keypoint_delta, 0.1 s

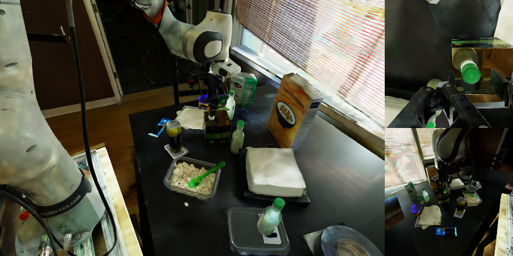R 73 445 637, -2 100 -2, -3 2 100, 50. Camera 629, -1 65 76, 100 1 0

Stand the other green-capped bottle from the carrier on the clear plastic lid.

R500518499503501498502499507
